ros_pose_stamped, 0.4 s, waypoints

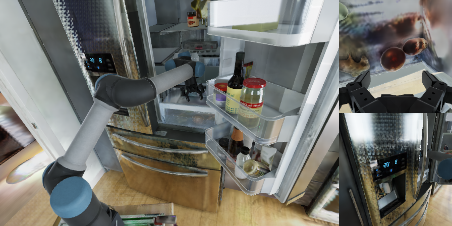R 768 -244 166, -19 -25 -95, -11 -95 28, 85. Camera -158 -469 705, 76 34 -55, 34 -93 -11
pose: {position: {x: 0.7678, y: -0.2442, z: 0.1660}, orientation: {x: 0.985, y: -0.068, z: -0.086, w: 0.134}}
gripper: {position: 0.0848}

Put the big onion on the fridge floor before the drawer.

pose: {position: {x: 0.7334, y: -0.2711, z: 0.0333}, orientation: {x: 0.974, y: -0.135, z: -0.135, w: 0.121}}
gripper: {position: 0.0845}
